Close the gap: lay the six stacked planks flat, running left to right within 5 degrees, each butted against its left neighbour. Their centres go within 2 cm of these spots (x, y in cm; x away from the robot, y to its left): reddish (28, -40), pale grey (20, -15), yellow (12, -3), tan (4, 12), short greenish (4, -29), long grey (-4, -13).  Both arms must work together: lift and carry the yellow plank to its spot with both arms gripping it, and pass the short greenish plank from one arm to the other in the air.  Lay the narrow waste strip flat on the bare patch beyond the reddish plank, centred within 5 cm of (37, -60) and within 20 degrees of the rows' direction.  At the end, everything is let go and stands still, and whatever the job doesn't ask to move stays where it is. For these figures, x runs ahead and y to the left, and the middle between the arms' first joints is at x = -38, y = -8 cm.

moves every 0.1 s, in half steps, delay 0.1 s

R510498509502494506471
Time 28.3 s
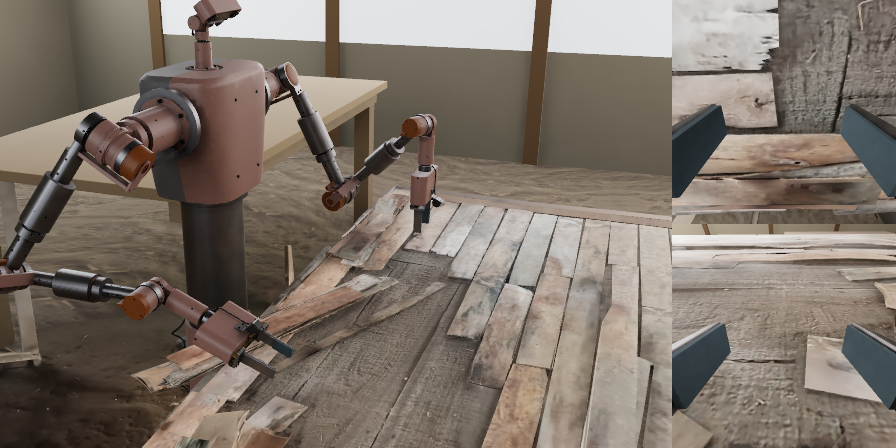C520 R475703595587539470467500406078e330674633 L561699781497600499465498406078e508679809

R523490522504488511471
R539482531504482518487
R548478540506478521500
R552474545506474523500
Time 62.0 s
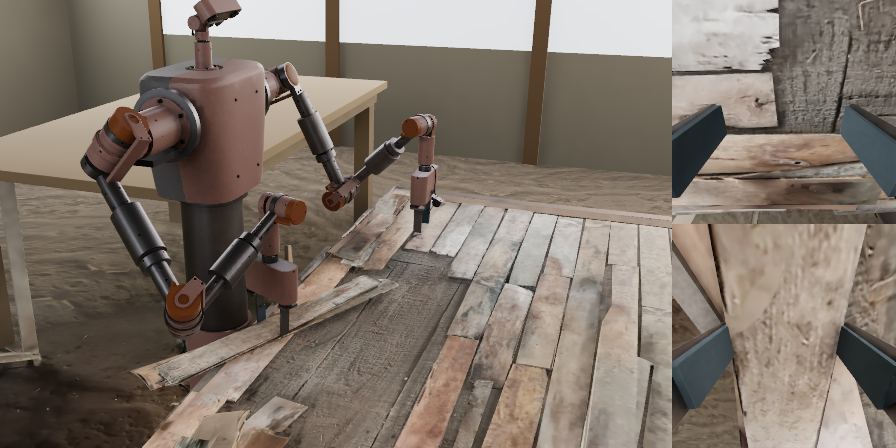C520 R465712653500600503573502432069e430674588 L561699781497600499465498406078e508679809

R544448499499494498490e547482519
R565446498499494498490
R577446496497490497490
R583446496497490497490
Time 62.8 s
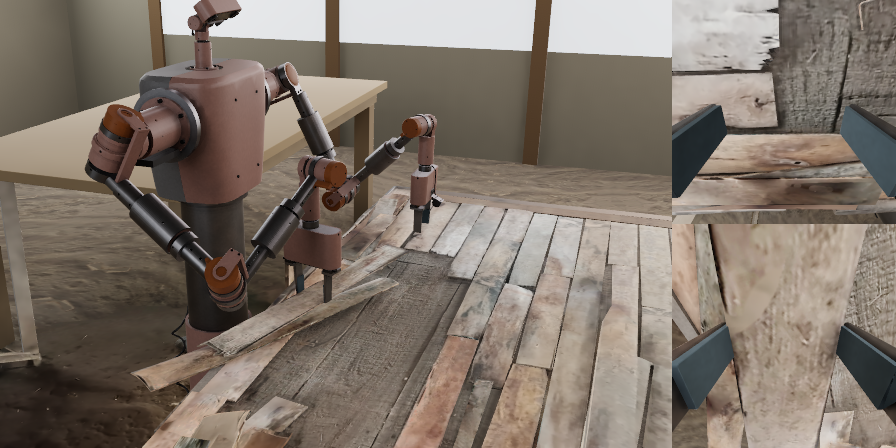C520 R490692652503600501582498443069e451662594 L561699781497600499465498406078e508679809

R547470500499496498490
R525484499
R508494499e505504513
Re498510513
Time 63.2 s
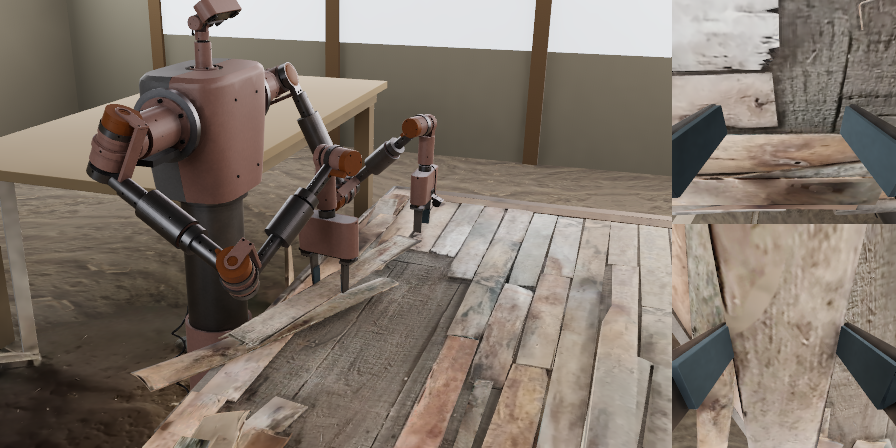C520 R498687651504600500583496445069e456658596 L561699781497600499465498406078e508679809

hold
hold
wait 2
R507500502e502500506
R529502509502500499490e507498513
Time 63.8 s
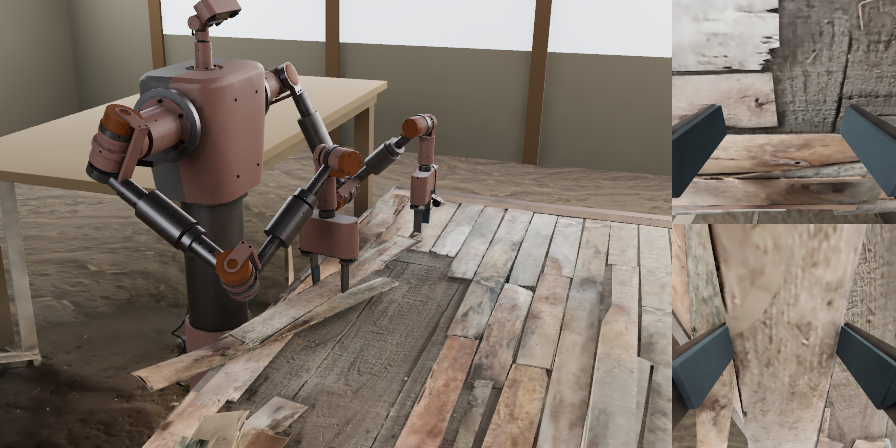C520 R498687651504600500583496445069e456659598 L561699781497600499465498406078e508679809

R557508516506498498490e514498521
R583514519507496495490e516496528
R602520517507496495490e521494535
R613528513506496494490e524494542
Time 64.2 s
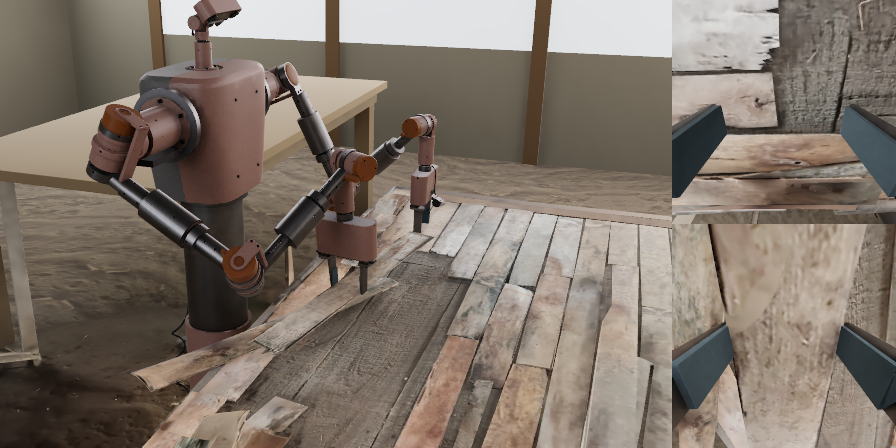C520 R511690654506600504585497447069e458659602 L561699781497600499465498406078e508679809

R617538507504494494490e523494547
R613546500500492494490e525492551
R604554493494490496490e523490553
R591560487493488498490e523488551
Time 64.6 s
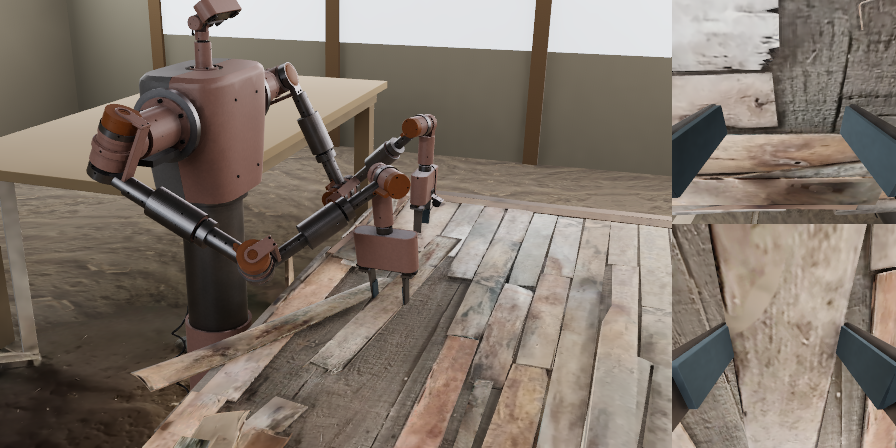C520 R535698655511599505588493453069e463657611 L561699781497600499465498406078e508679809

R575562484491488499490e519490548
R557560482489488500490e516492543
R539554484490488501490e511492536
R525542487492490503490e508494529
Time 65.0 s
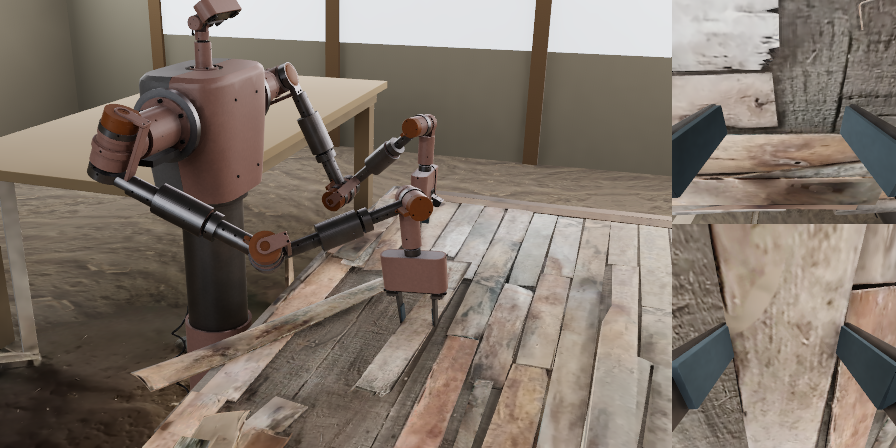C520 R550712651512599499593489464069e467655621 L561699781497600499465498406078e508679809

R513526493494494502490e504496518
R504510499e502498506
hold
hold
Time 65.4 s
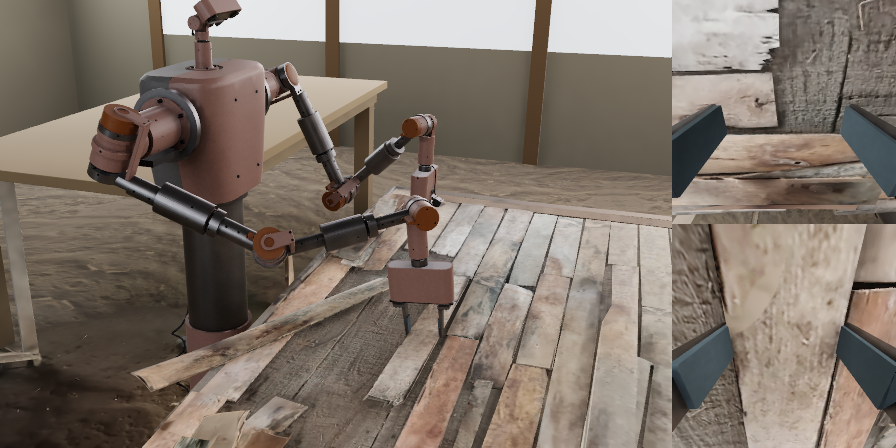C520 R551715649510599497594489467069e468655624 L561699781497600499465498406078e508679809

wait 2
R500502500
R500504500
R500508500
R501512502
R500510500
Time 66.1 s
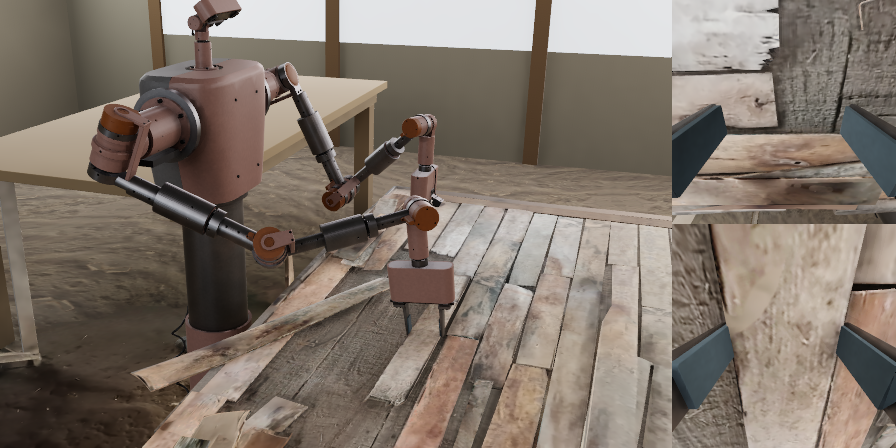C520 R552715650511599497594488467069e468655624 L561699781497600499465498406078e508679809

R500510500
R500510500
R498510501
R498510501
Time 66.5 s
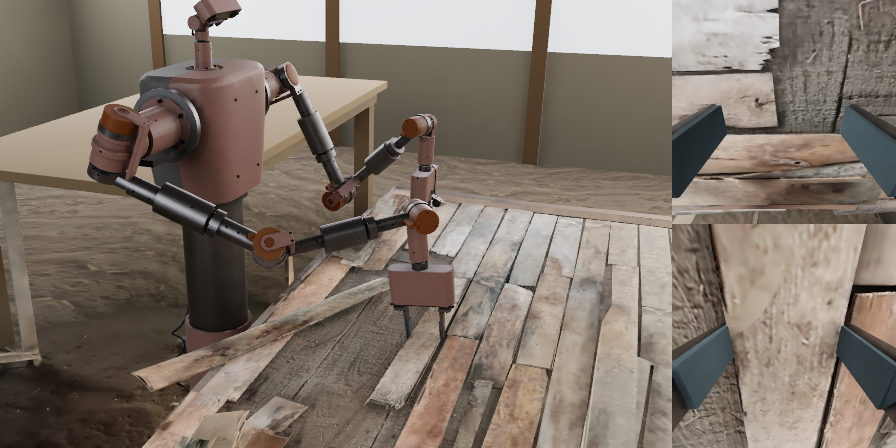C520 R552717650511599497594488467069e467655624 L561699781497600499465498406078e508679809

R500508500
R500508500
R500508500e493510509
R499510498e493512509
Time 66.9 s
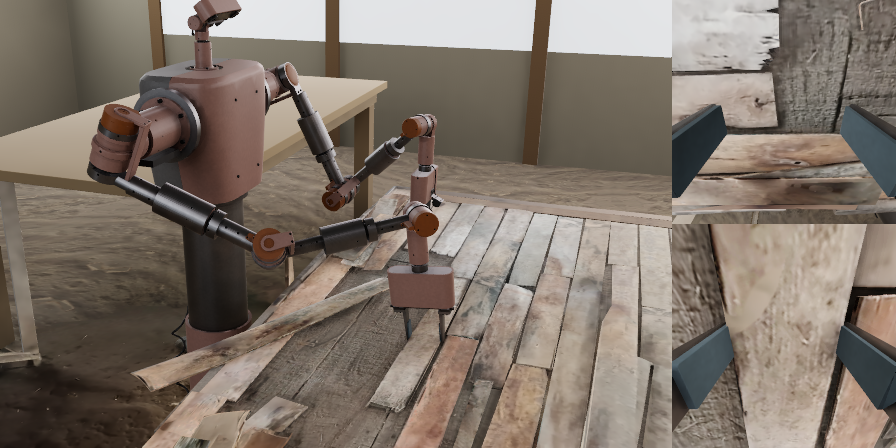C520 R552718650511599497594488467069e467655624 L561699781497600499465498406078e508679809

R500500500
R500500500
hold
hold
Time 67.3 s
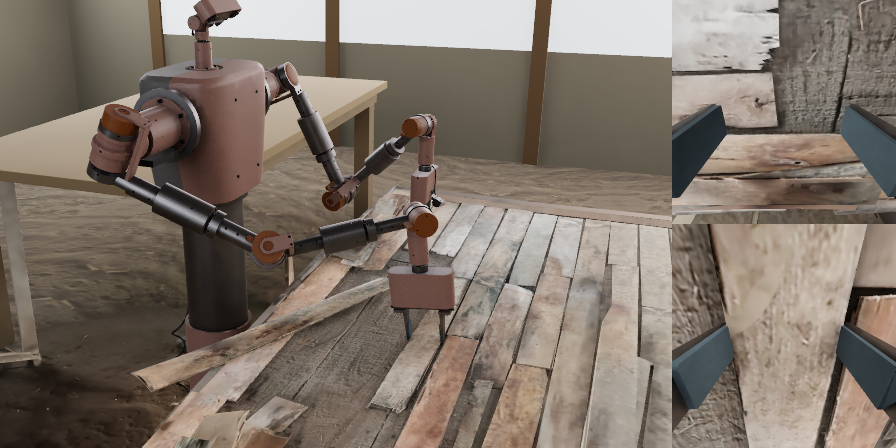C520 R552718650511599497594488467069e467656626 L561699781497600499465498406078e508679809

R499500496
R497500492
R498500494
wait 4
R499502498
R499502498500500500514
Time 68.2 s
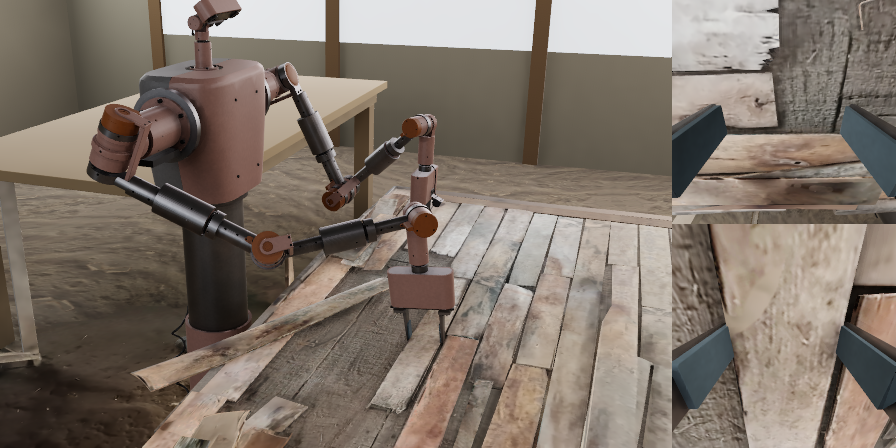C520 R552718650512599497594488467069e467656625 L561699781497600499465498406078e508679809

hold
hold
R500500500500500500492
R500500500500500500492
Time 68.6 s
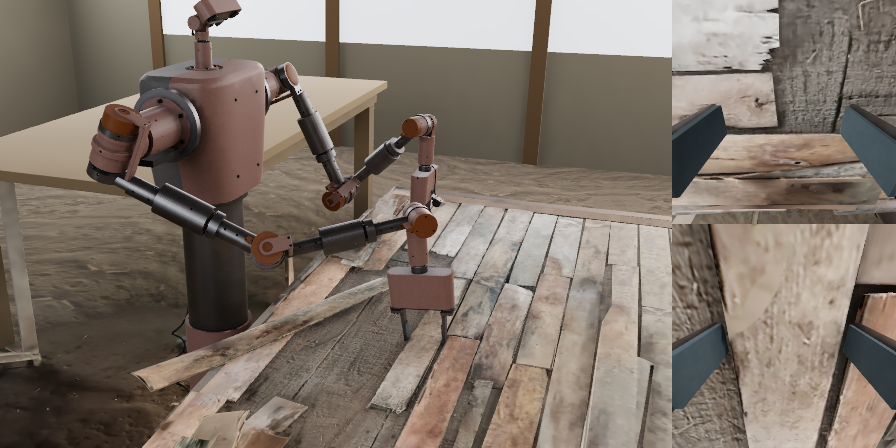C520 R552719649511599497594488467077e466656625 L561699781497600499465498406078e508679809

hold
hold
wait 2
R500492500 L497492491500506500500
R500484500 L493484479500514500500
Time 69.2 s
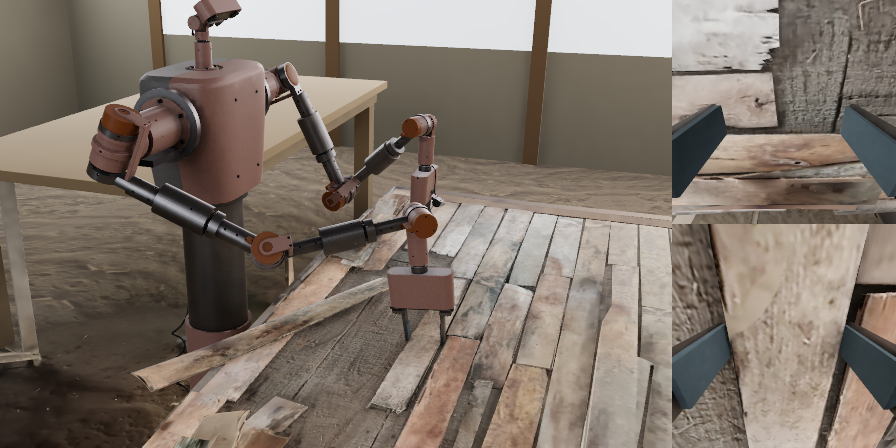C520 R552719649511599497594489467074e467656625 L561699781497600499464498407078e509679809

R500476500 L489474468501522497500
R500468500 L486468460501526497500
R496464499 L481464454501530497500
R492462501500502500500 L481462452499532498500
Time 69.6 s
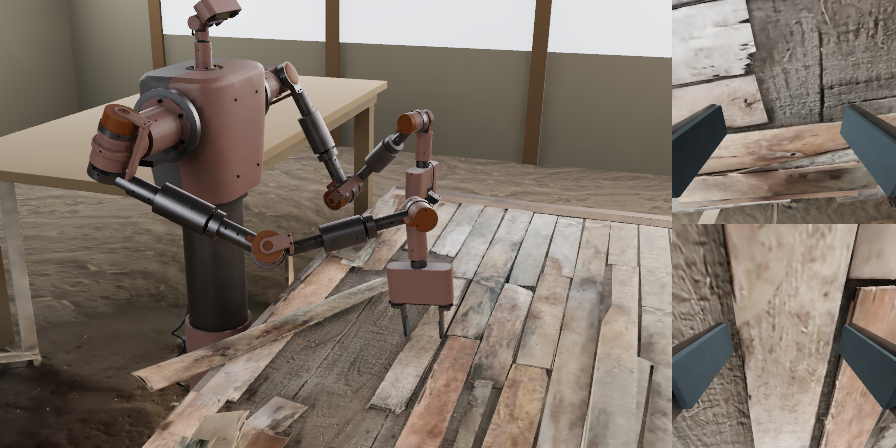C520 R551715649510599496594489467074e467656624 L559694774498600500450499413078e511677806

R483462500 L482462451499534498500
R475460501502504499500 L482462451501534497500
R460460500502506499505 L482460449501532497500
R449462499503508501505 L482460449499532498500e531472485
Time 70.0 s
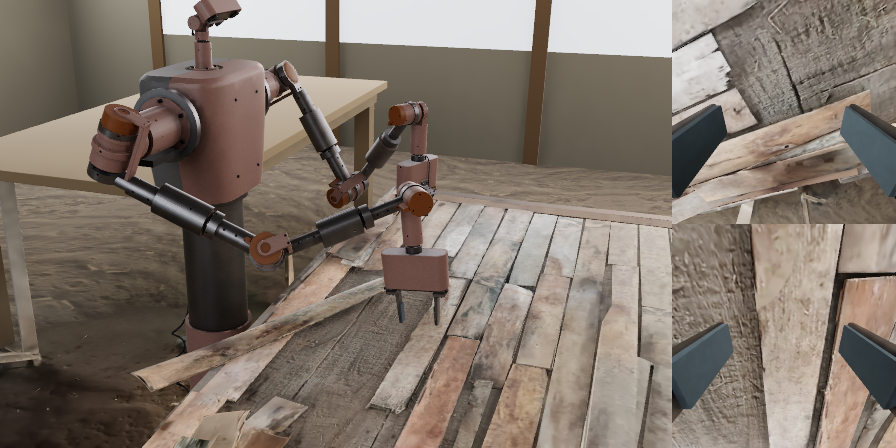C520 R547706649511599496593489465075e466656622 L555687765499600501431500428078e515673801

R443464501503508501500e476528494 L482460449499534498500e533468490
R443462501502508499500e477528495 L483460453501534497500
R441462502502508499500 L483460453501532496500
R442464499503506501500 L481460452499532496500
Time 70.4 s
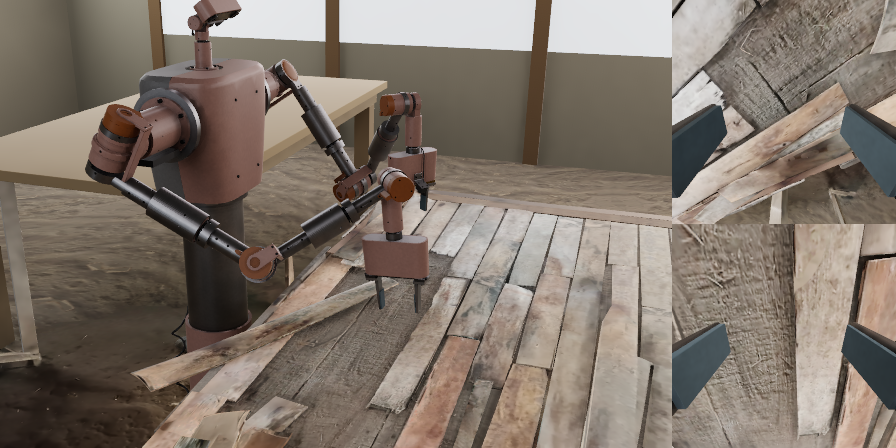C520 R534697649510599497590490458078e462661620 L551678753501600501414502449078e521666796

R447466500503506501500 L481464454499530498500e529464487
R451468500503506501500 L484466457499528498500e535462496
R460474502502506499500 L489472468499524498500
R468478501 L491478474499518498500
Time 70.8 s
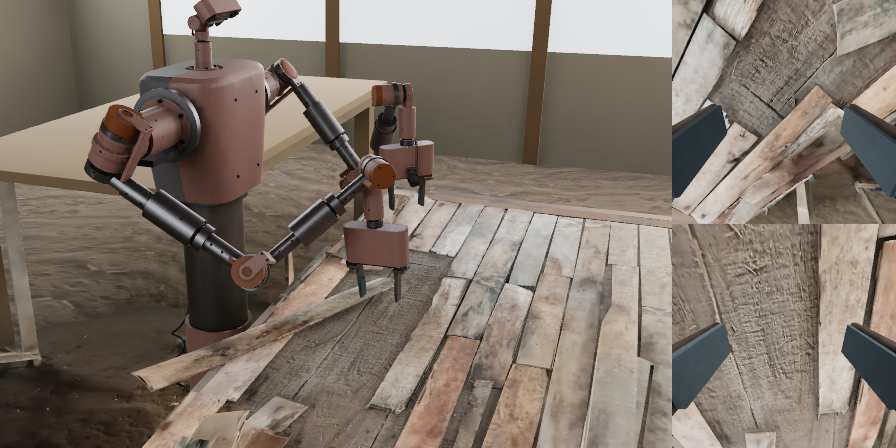C520 R525691649509600498588491454078e459664619 L547672746503600499406502465078e525661793

R481488500 L495488485500510500500
R494496500 L498496494e512488509
Le511492513
hold
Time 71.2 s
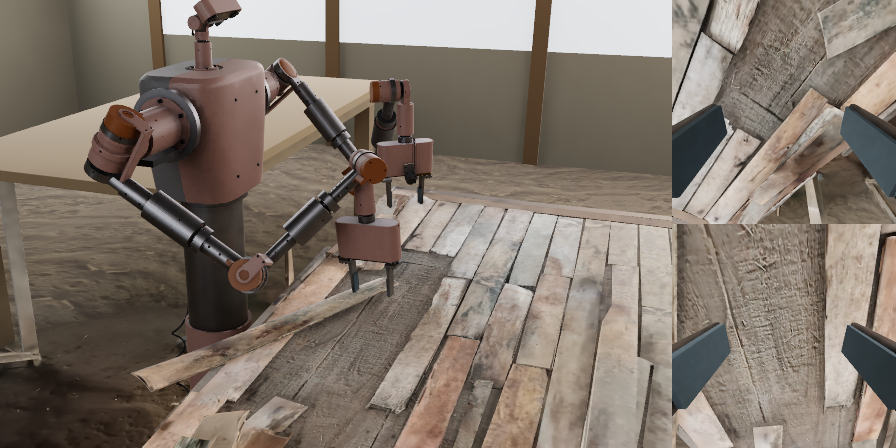C520 R522689649509600498588491453078e458665618 L546669743502600499404502472078e527658792

hold
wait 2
R497502499502502499500e497502497
R490506495501508497500e488508485
R475514490501512496500e477516470
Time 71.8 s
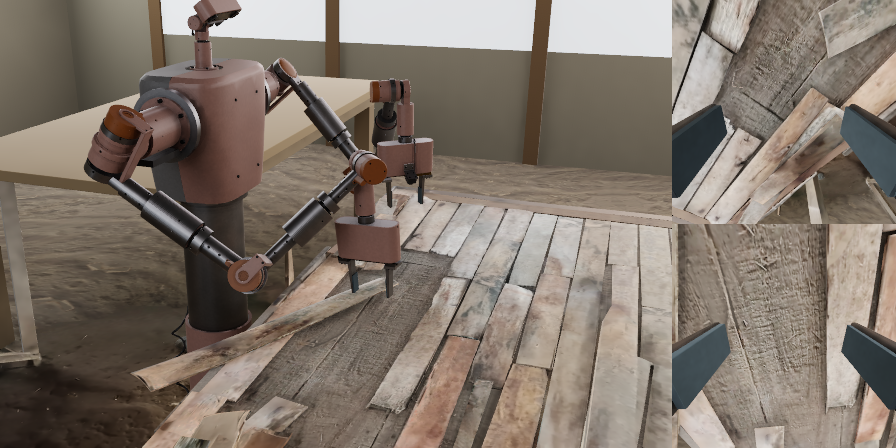C520 R521689649510600499587491451078e457666617 L546669743503600499404502472078e528658792

R461520486502514493500e463524456
R442528487503516490500e448530444
R424536489504516492500e437532438
R406542493502516495500e430532434
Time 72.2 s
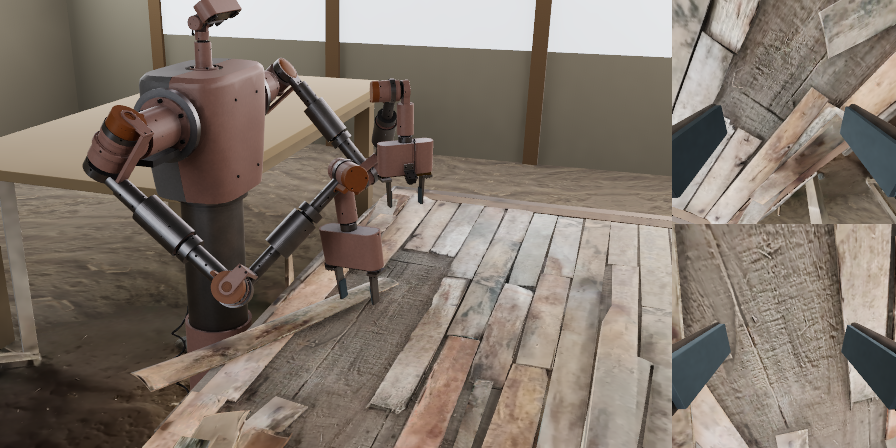C520 R512693647515599500579488440078e449670608 L546669743503600499404502472078e528658792

R389546497504514499500e423528432
R372548503505512502500e418524432
R362548505504510505500e417518434
R358544506505508507500e419512440
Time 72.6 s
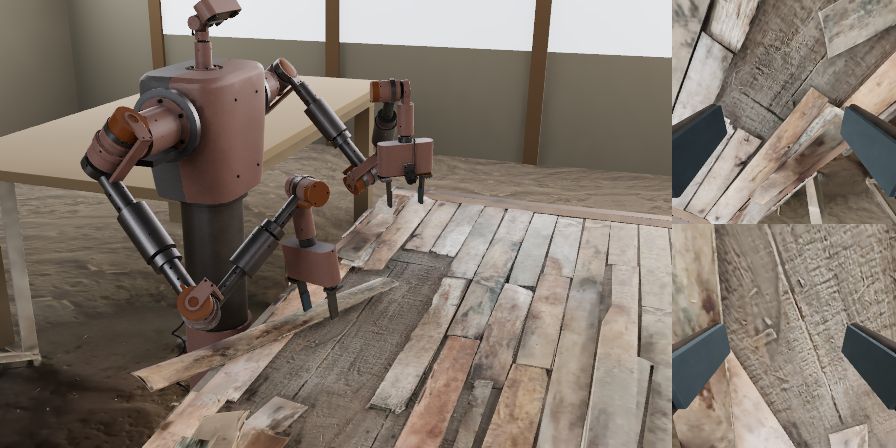C520 R489702647516599502571490431078e434676595 L546669743503600499404502472078e528658793

R362538507505506509500e424508449
R379530505503504509500e436504459
R405522502501504510500e453502470
R441514502502502506500e471500483
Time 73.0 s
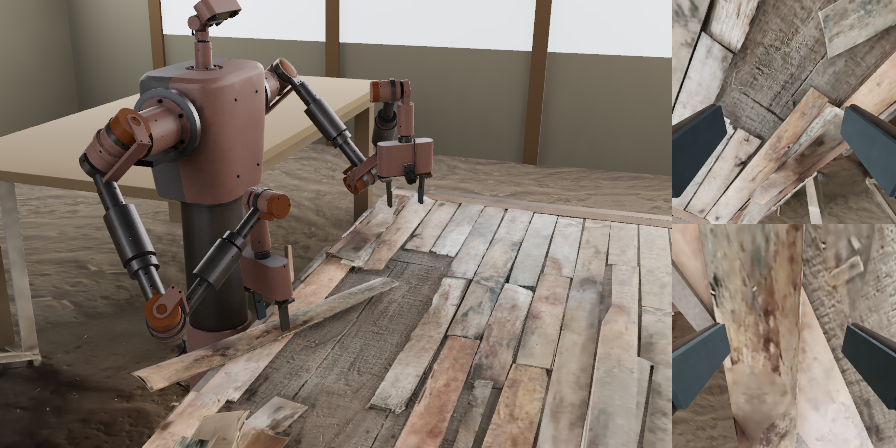C520 R464709649510599505568496426078e421677586 L546669743503600499404502472078e528658793

R475506501e487500492
R494500500
hold
hold
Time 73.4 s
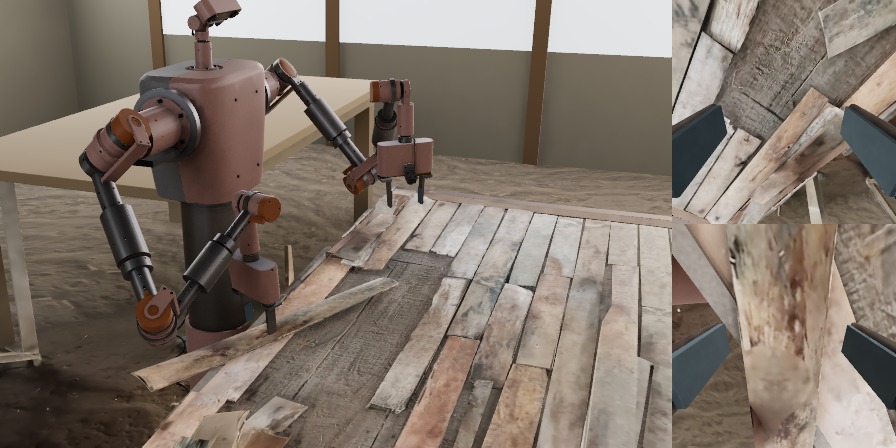C520 R459710649509599505567498426078e418677583 L546669743503600499404502472078e527658792

hold
L498506494500504500500e497502499
L491520476500516500500e494508496
L479540452500530500500e486514490
L466560434500544500500e479520484
L454574419498554501500e472526482
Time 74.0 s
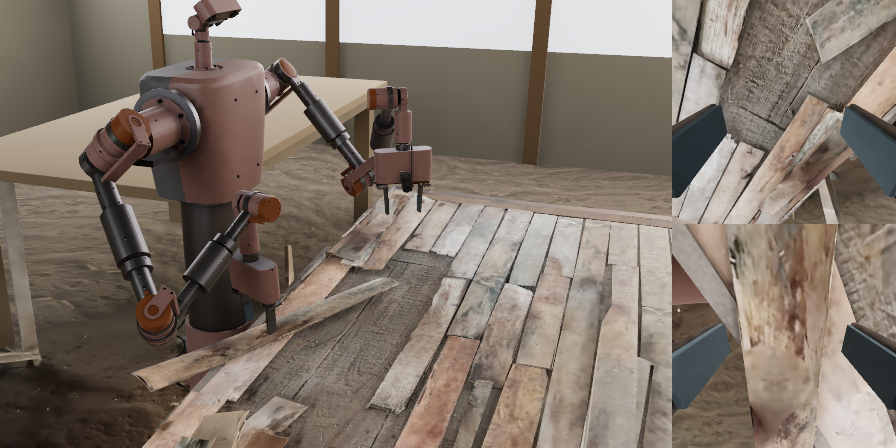C520 R459710649509599505567498426078e418677583 L544675736503600498401503488078e526660791

L444584410497562499500e469528479
L433590409497566499500e464530477
L425590410497568499500e464530477
L423586415497566497500e464526477
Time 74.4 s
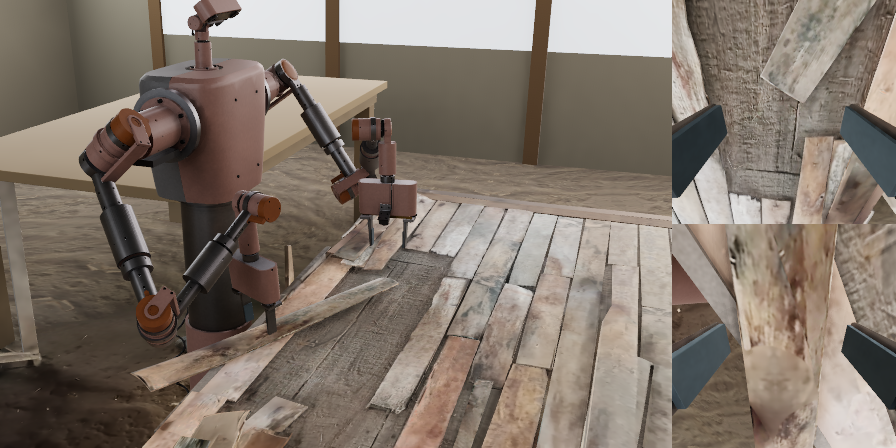C520 R459710649509599505567498426078e418677583 L530694715502600494408504540078e519666787

L424578425494560496500e465524481
L432566440494550496500e469522484
L444550456497538497500e476516487
L465530474499524498500e486508490
